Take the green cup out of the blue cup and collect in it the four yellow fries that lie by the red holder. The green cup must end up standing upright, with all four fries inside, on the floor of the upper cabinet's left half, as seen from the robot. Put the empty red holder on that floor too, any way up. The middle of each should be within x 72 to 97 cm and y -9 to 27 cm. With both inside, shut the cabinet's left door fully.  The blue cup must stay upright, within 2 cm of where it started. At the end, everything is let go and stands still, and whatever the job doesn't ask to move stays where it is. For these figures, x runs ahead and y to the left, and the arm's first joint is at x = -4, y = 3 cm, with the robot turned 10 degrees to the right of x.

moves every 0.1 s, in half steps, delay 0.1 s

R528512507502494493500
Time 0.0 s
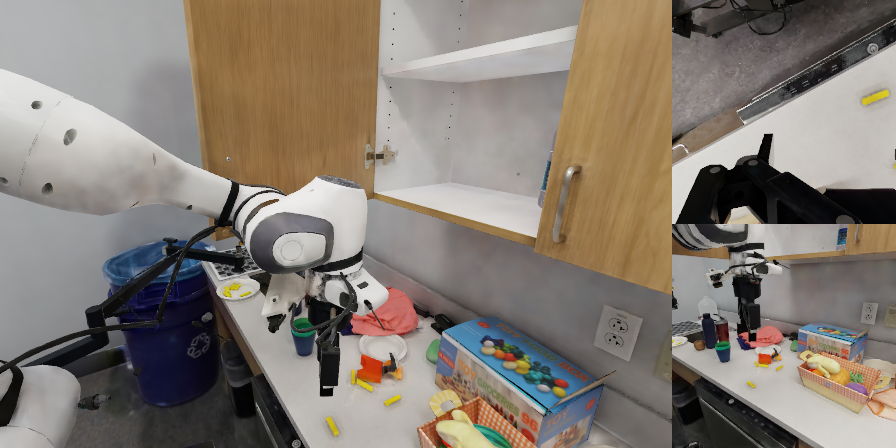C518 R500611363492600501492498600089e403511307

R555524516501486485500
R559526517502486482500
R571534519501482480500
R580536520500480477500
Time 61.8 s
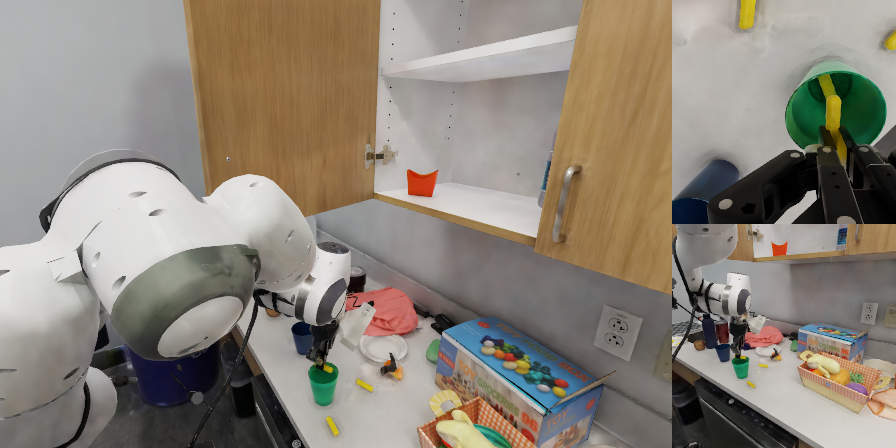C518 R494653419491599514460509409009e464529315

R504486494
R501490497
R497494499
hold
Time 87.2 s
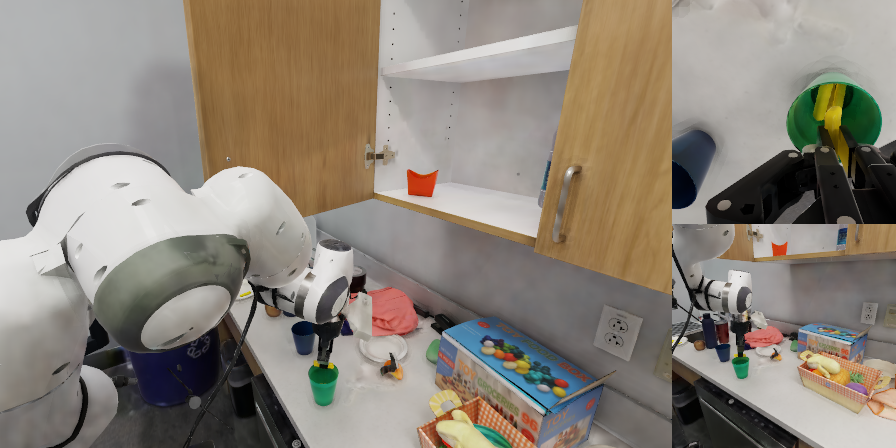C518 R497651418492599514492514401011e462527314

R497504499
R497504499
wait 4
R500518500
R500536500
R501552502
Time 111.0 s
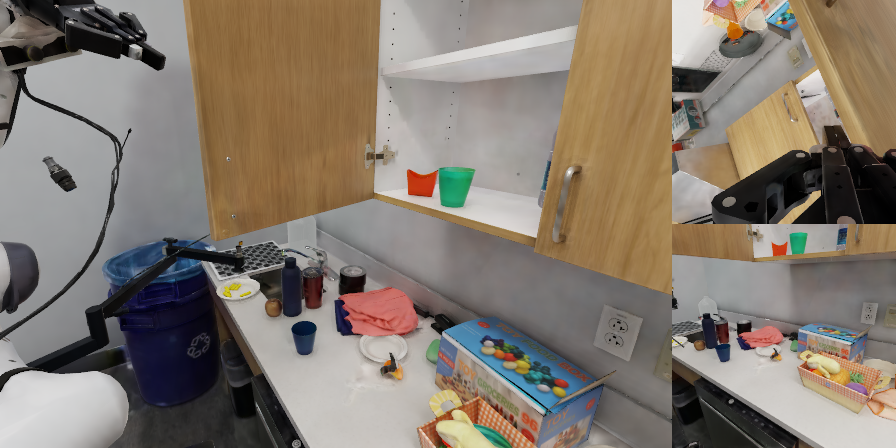C518 R441482375586551506515465593003e355560356

R504492552499520496500
R519490559499518498490
R521486546499516498498
R529482538499512498498
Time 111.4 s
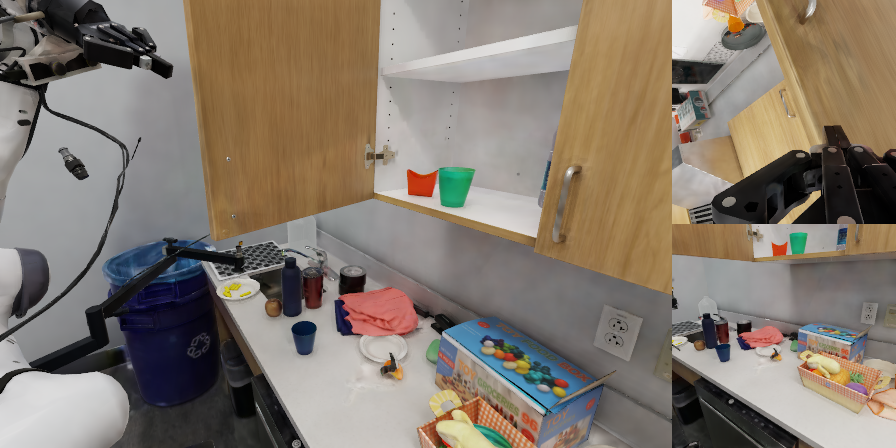C518 R440483385587549500519466592002e356563359

R533478531502508499500
R534476528
R532476524
R529474521e513460489
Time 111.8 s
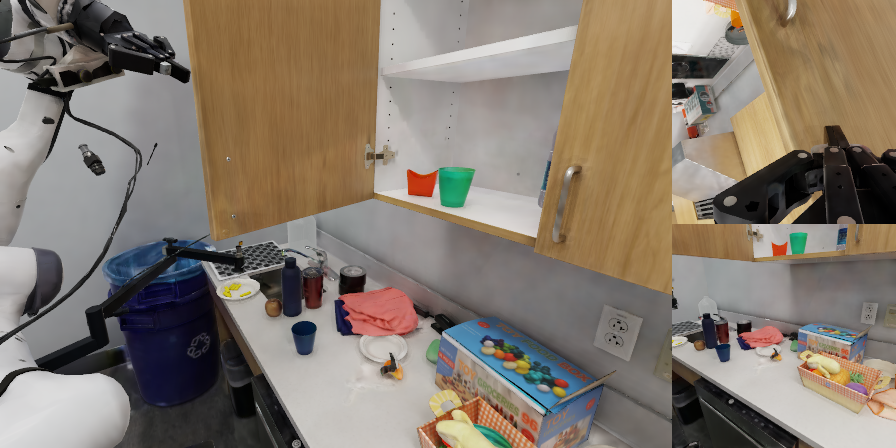C518 R444484391588548496522468592000e359563362

R526472518e510458486
R521472516
R517472513
R515472512
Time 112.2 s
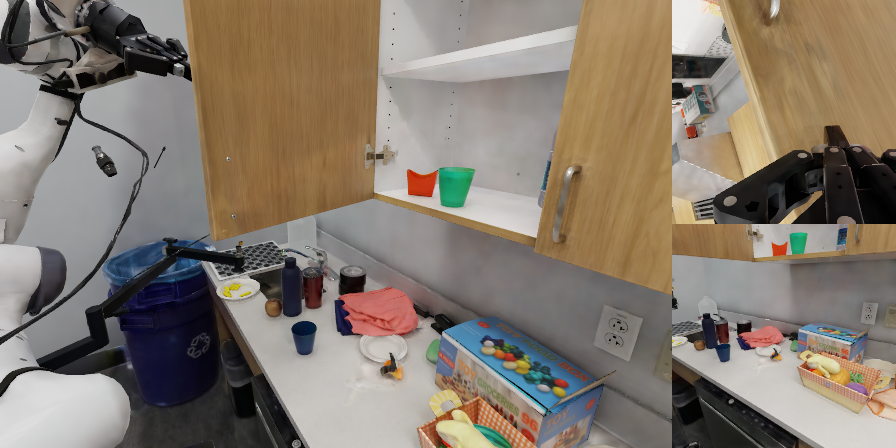C518 R447484394588548496522467592000e360562363

R516474513
R514474510
R511474507
R508474504
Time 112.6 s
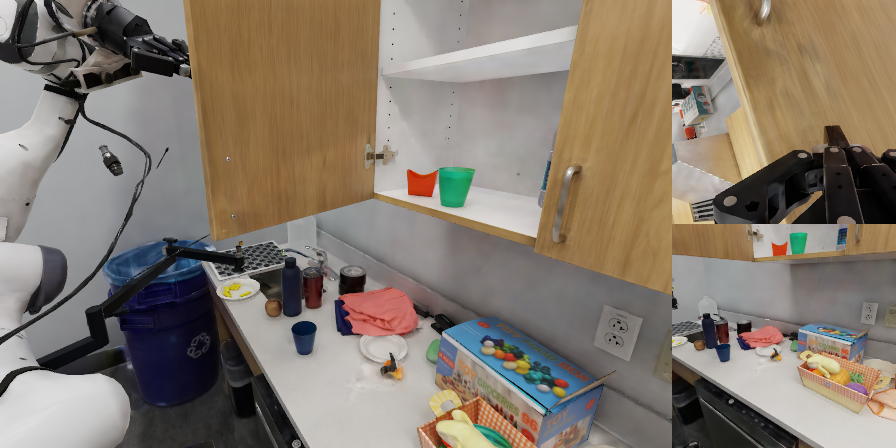C518 R449484395588548496522467592000e361561363

R507472502
R506474500
R506474500
R506476498
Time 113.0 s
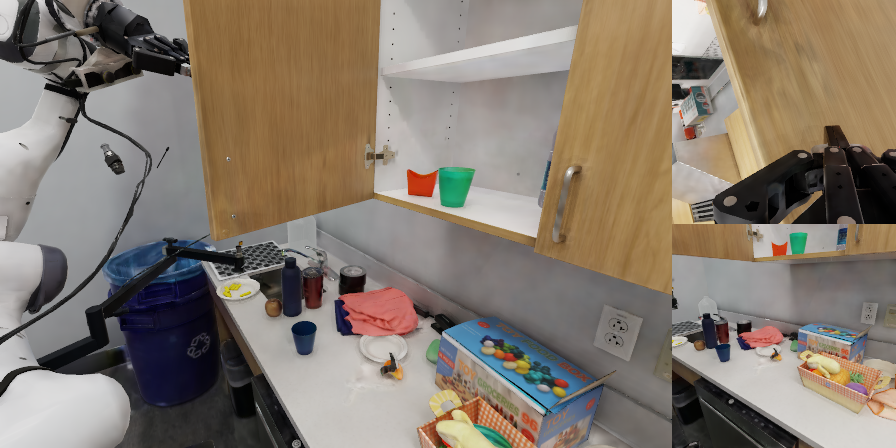C518 R449484396588548496522467592000e361561363

R504482499
R501490497
R499498496
R494504496
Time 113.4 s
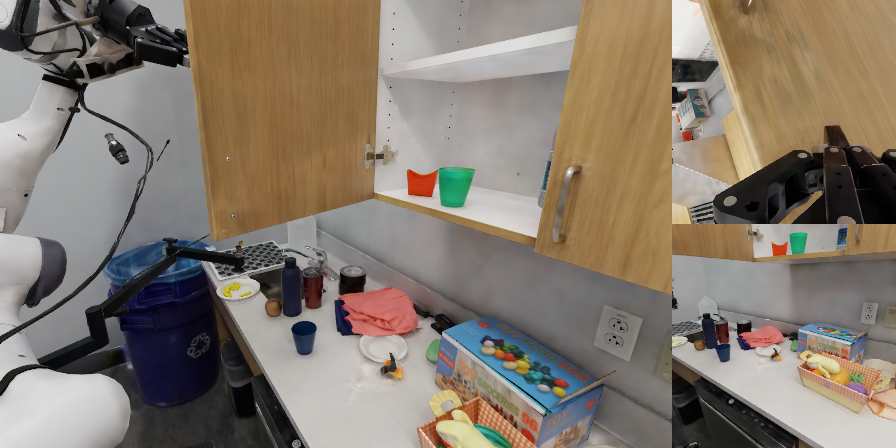C518 R451480396588548498522465591000e363557362

R492506496
R493508498
R495508498
R497508497
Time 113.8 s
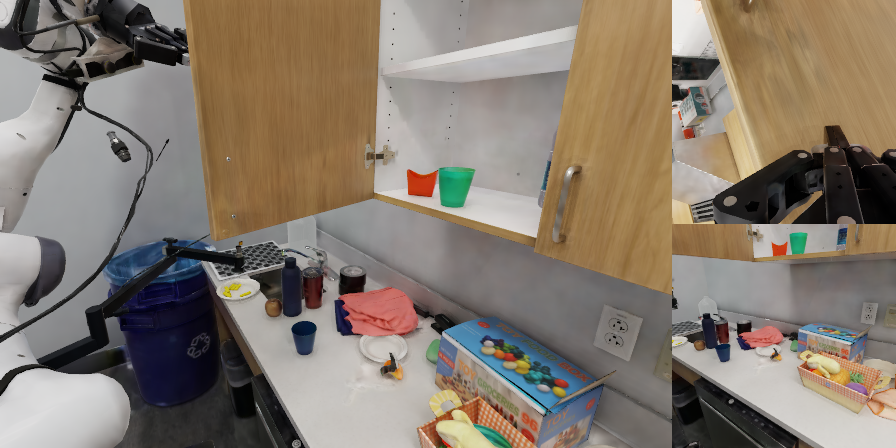C518 R450480396588548497522466591000e363557362

R499506496
R501506496
R501506496
R515508482
R529506470499500503500
R549506454496500501500
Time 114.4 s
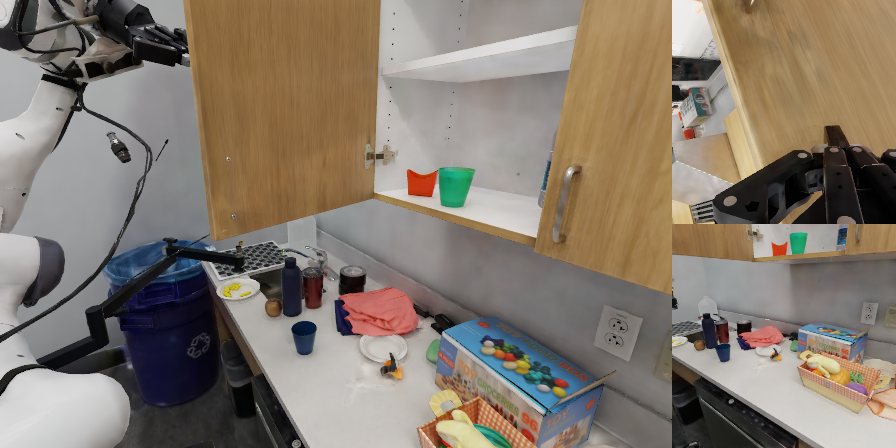C518 R451480395587549496523466591000e362557361

R565502444492498501500
R577496438487496500500
R585492435485496499500
R584490439485496499500
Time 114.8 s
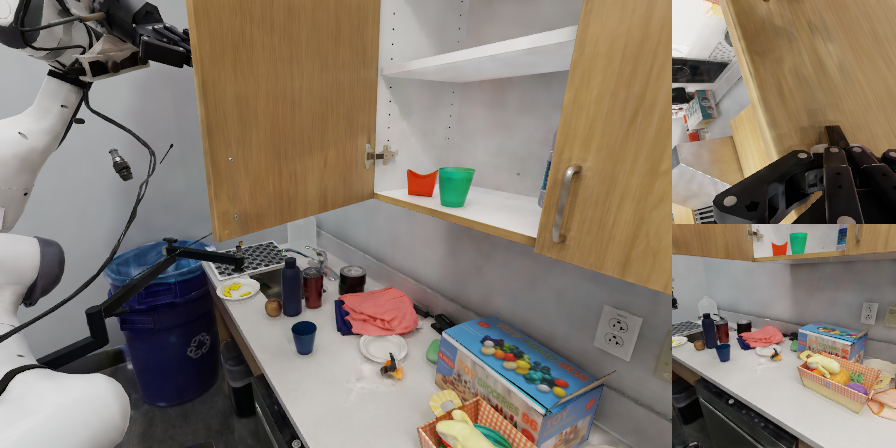C518 R456482390586551496524468591000e362557361

R589490440485496501500e514476497
R592488443484496502500e518472496
R589488446484496502500
R592488449484494502500
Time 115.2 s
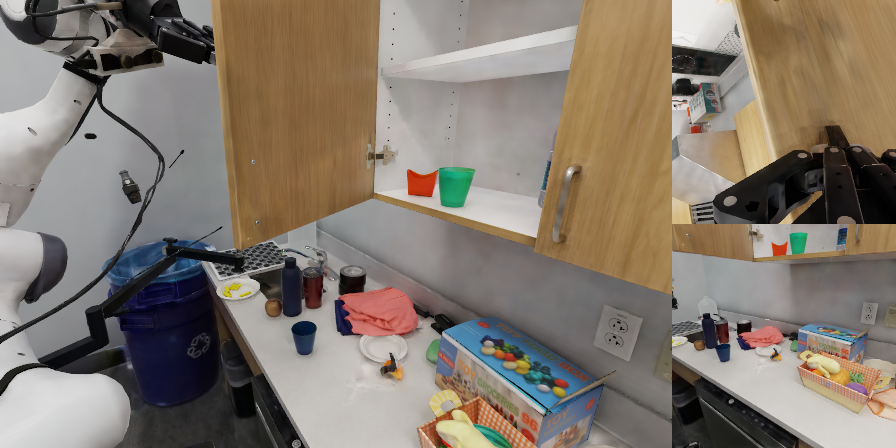C518 R467483381585553493524474593000e364554361

R597486450483494500500
R595486452483494500500
R599486455483494500500
R602486458481496501500
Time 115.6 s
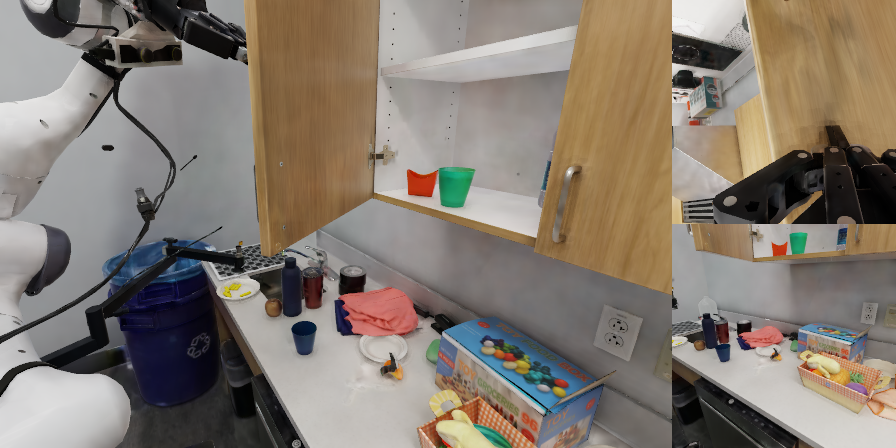C518 R481483373583555491523481596000e368549361

R601484461481496501500
R603484462483496500500e545454494
R605482466483494500500e546452492
R602482469485492501500
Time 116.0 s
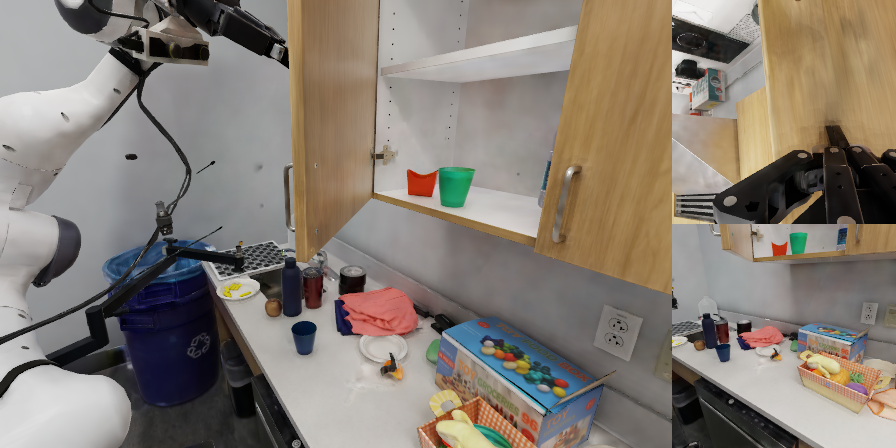C518 R494483368582556487523489597000e373545361

R604480475487490498500
R606478476488488496500
R604476481487488494500
R607476484491486493500
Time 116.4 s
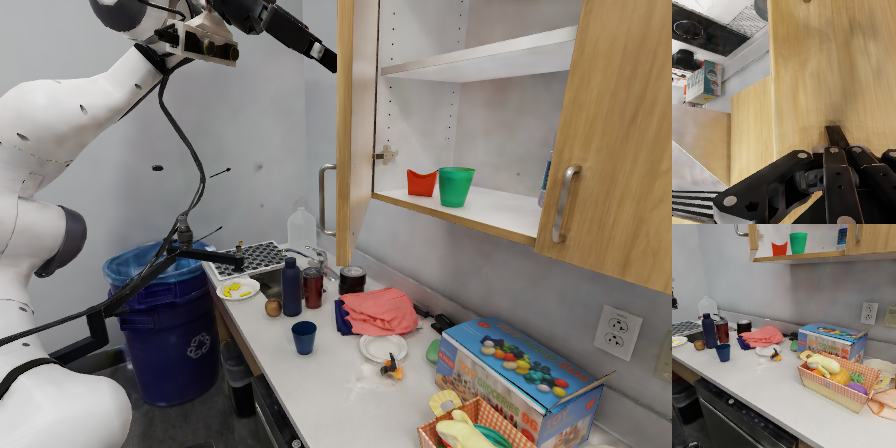C518 R508484365582556487519495598000e378539360

R608476488492482490500
R605476491494480489500
R607476497498478488500
R610478502499476485500
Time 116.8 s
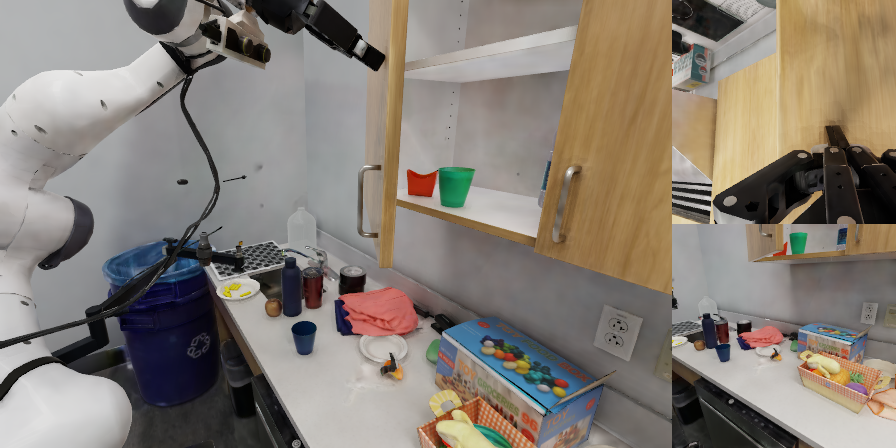C518 R522484363584554490513499599000e384535358

R608480505501476485500
R610482509501474485500e544458469
R609482511503474484500e548456463
R605482513503474484500
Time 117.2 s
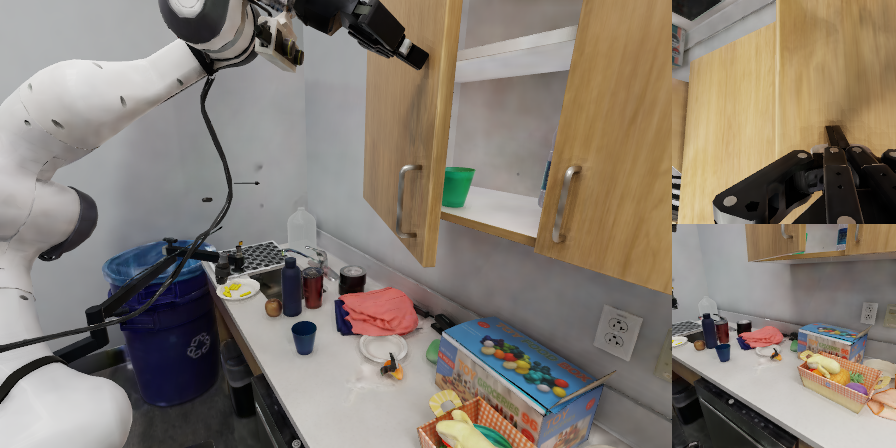C518 R536483365587550498503500600000e389530355

R604482517505472483500
R604482522505472485500
R597480522505472485500
R601476525505476485500
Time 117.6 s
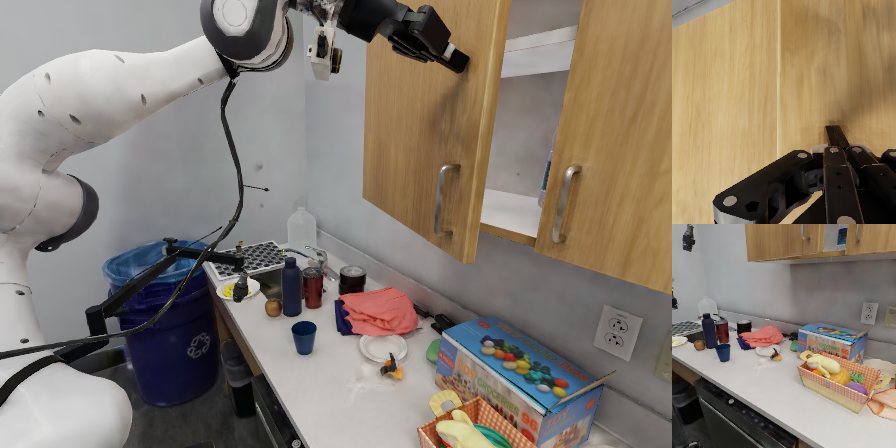C518 R550484367589545507492500600000e396524351

R603470524505478485500
R583468517504484488500
R578466516505486490500
R576464515505488490500
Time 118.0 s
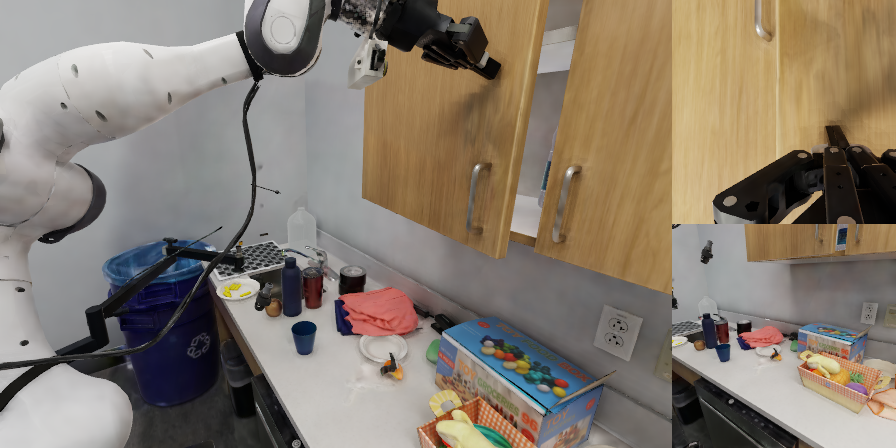C518 R562485372589542516483499599000e404520346

R568464516503484486500
R562464513502478482500
R553466510502478482500e548476444
R545468507503478484500
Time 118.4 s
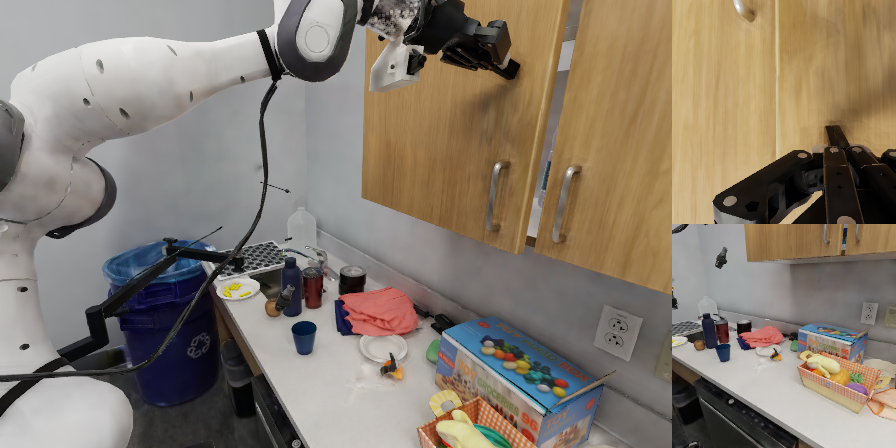C518 R570485376589539522476500597000e411518343

R538470505504484488500
R531472504503490490500
R528472500502494493500
R525472499502498493500
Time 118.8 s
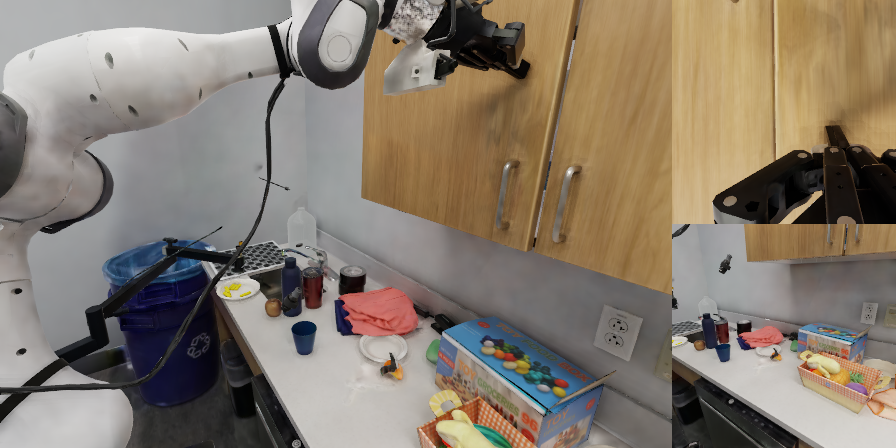C518 R575484379589536529469499595000e416516337

R521472494502498493500
R500500500500500500500
R500500500
R497500499
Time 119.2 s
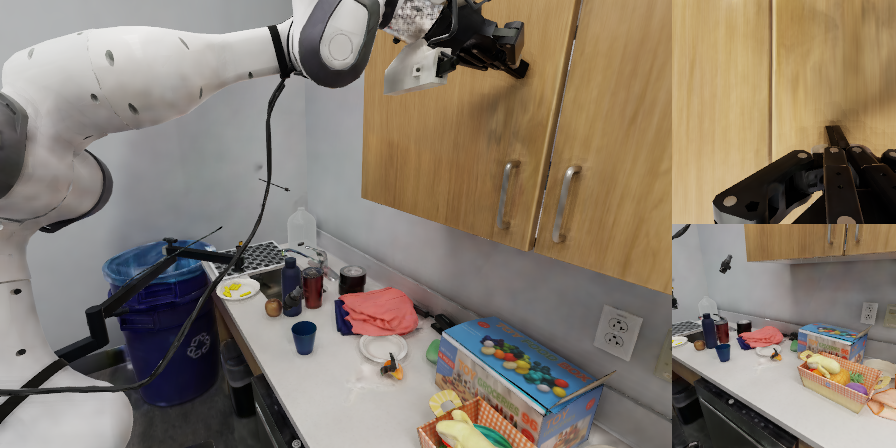C518 R575484379589536529468501595000e416516337

hold
R496500495
R493500494
R495500493
R498500490
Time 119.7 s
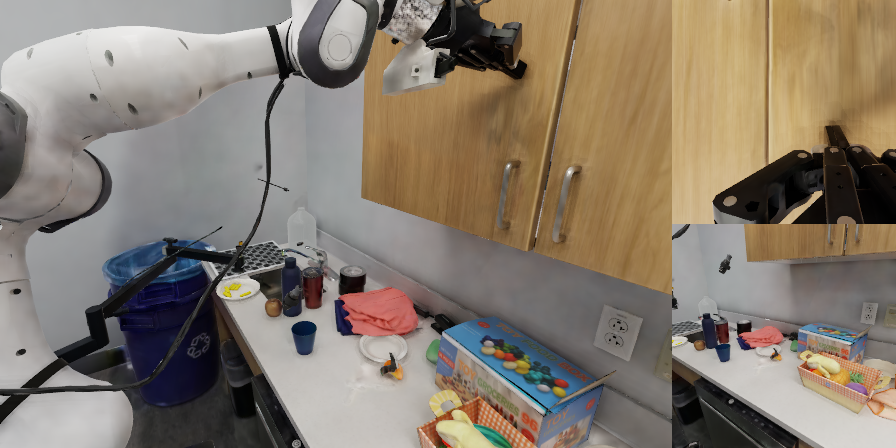C518 R574484380588536530468501595000e416516337

R499498485
R501498485
R501498485
R501498485
R500498487
R499498492
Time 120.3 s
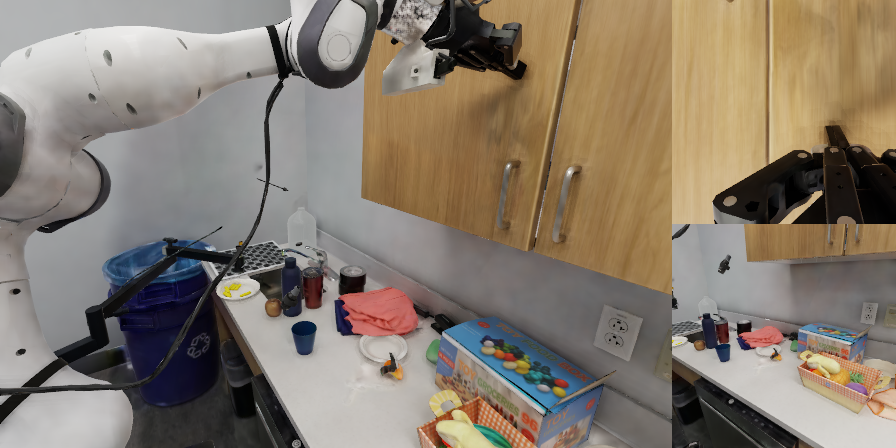C518 R574484379588536530468500595000e415515337

hold
hold
hold
hold
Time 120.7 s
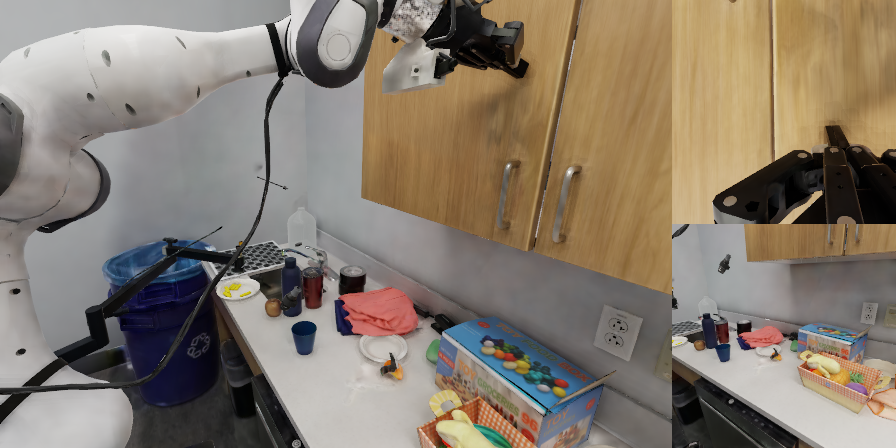C518 R574484379588536530468499595000e415515337

hold
hold
hold
hold
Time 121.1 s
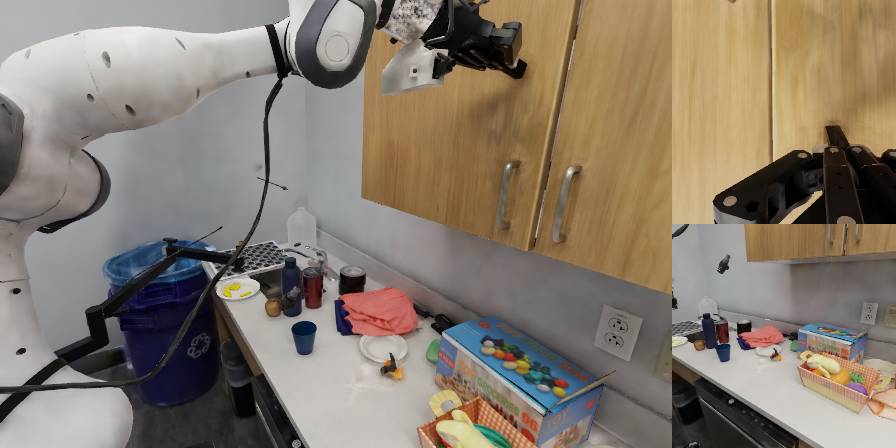C518 R574484379588536530468500595000e415516337

hold
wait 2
R486494492
R472488482
R452480473
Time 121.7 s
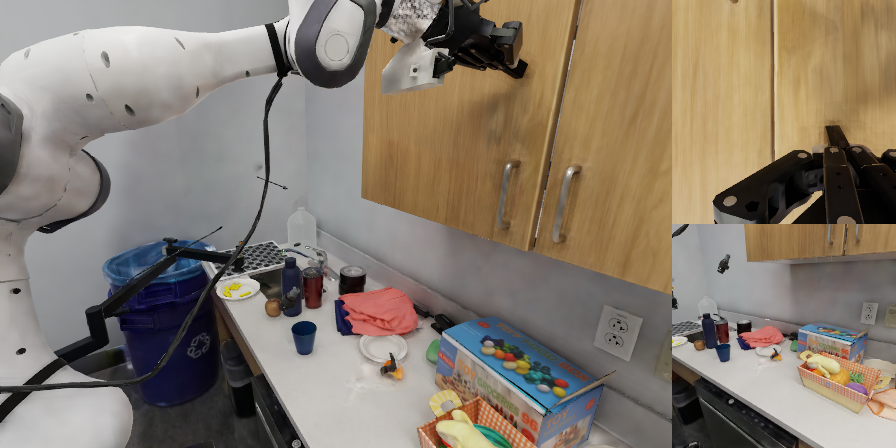C518 R573484378588536530468500595000e414516337

R440476471
R438478471
R457490482
R465496485498500501540
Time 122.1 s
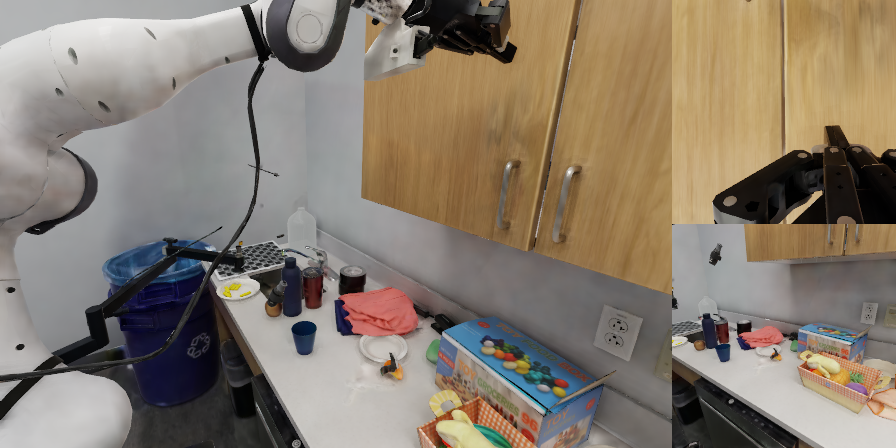C518 R566479373588536530468499595000e408516337

R472502487498500501540
R474502486498500501540
R476500487501500502540
R479500489501500502540
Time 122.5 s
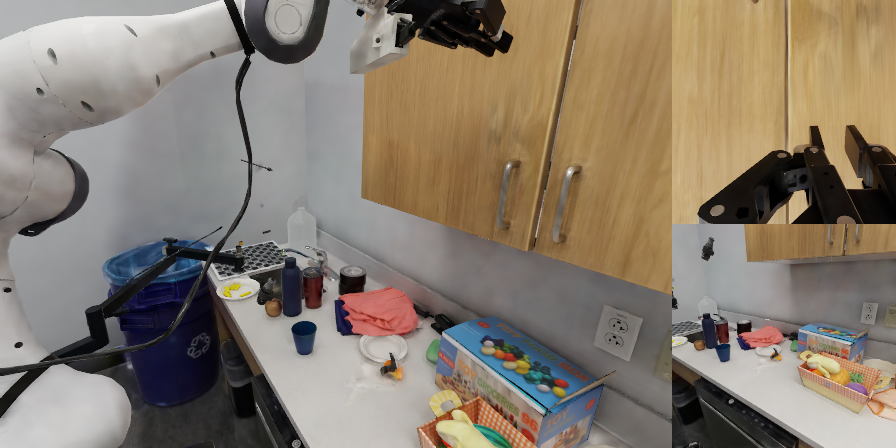C518 R561477371589535530468500595028e404517338

R482502492501500502540
R484504491498500501538
R485504493498500501528
R487504494499500503518
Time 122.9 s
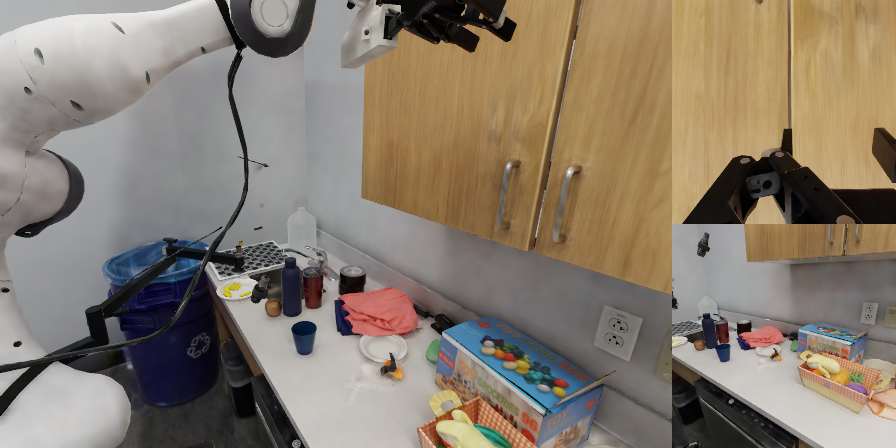C518 R558476369589535529469500595067e402517338

R490506497501500502509
R496508499
R500510500
R501512502
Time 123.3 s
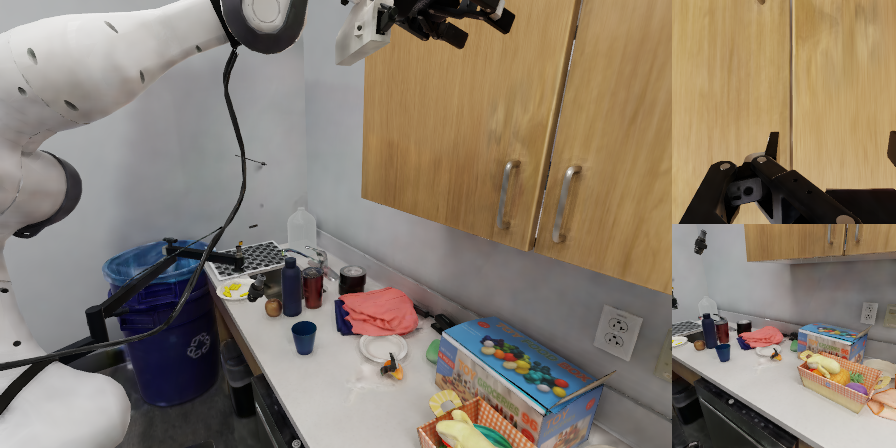C518 R557475369589535529469500595081e401517339

R503510501
R503508501
R503504501
hold
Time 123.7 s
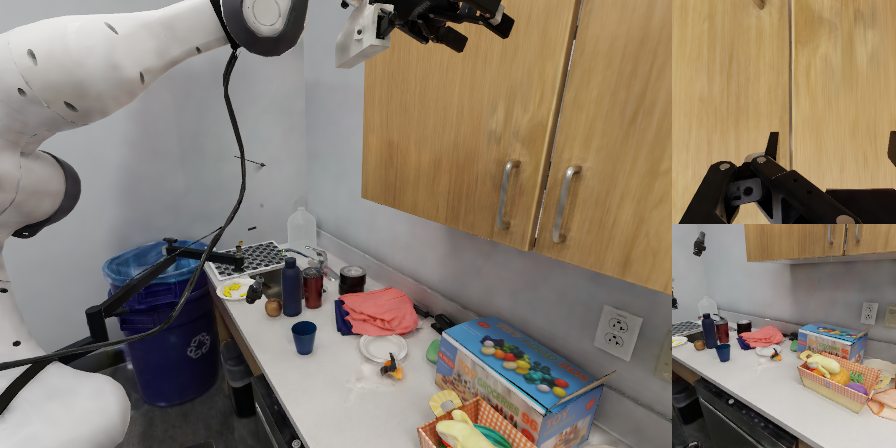C518 R557476369589536529469500595081e400517339

hold
hold
hold
hold
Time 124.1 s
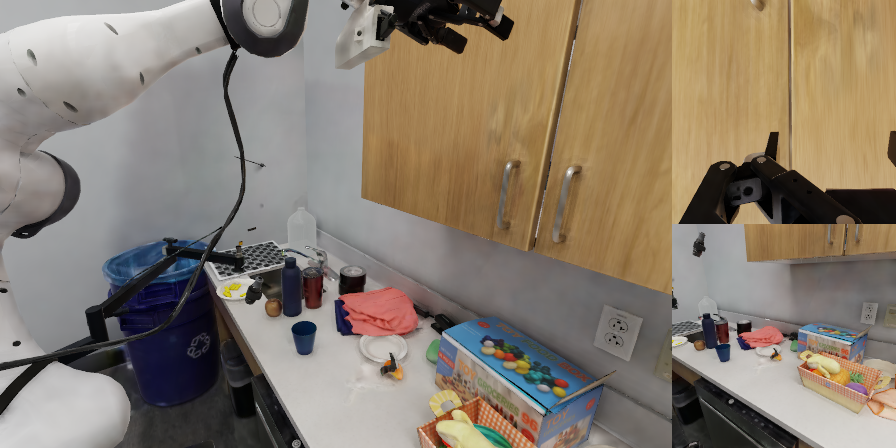C518 R557477369588536529469500595081e400517339

hold
hold
hold
hold
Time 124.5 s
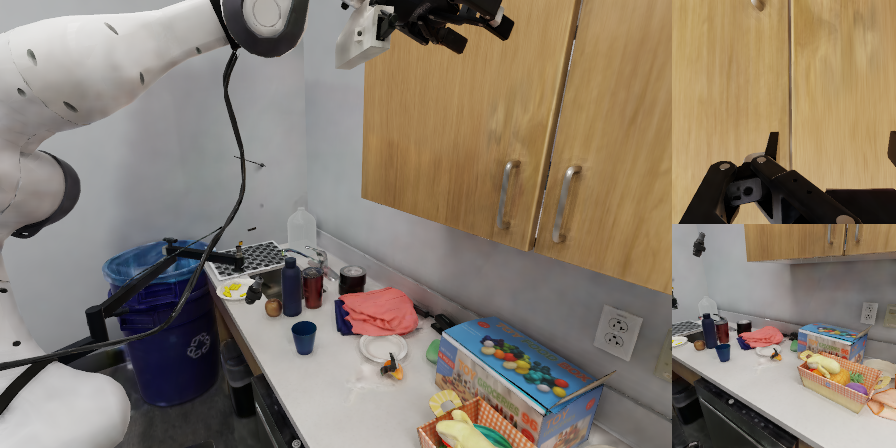C518 R557477369588536529469500595081e400517338

hold
hold
hold
hold
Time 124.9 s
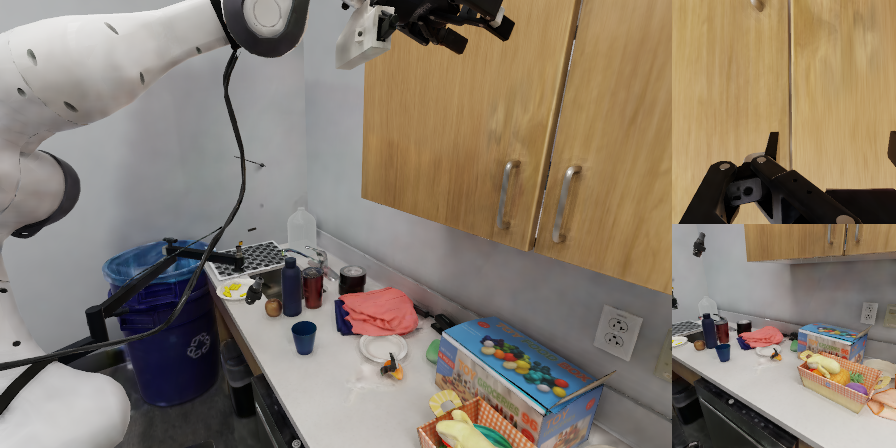C518 R557477369588536529469500595081e400517338

done
